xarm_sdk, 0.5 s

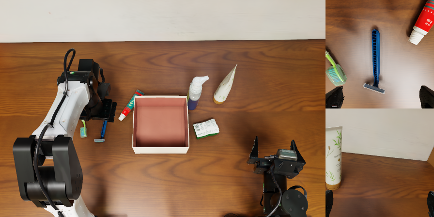R 240 -284 199, 97 -22 -5, -21 -96 21, 93. L 370 245 95, 1 -1 -100, -13 -99 1, 77. Camera 70 50 857, 39 -2 -92, -3 -100 1
right.set_servo_cartesian([239.6, -283.8, 198.9, 103.6, -77.7, 63.9])
right.set_gripper_position(850)
left.set_servo_cartesian([369.6, 244.7, 94.6, 179.7, -0.7, -7.5])
left.set_gripper_position(702)

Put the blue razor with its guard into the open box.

right.set_servo_cartesian([239.6, -283.8, 199.1, 103.4, -77.7, 64.1])
left.set_servo_cartesian([360.5, 250.6, 86.5, 179.7, 1.1, -5.8])
left.set_gripper_position(710)
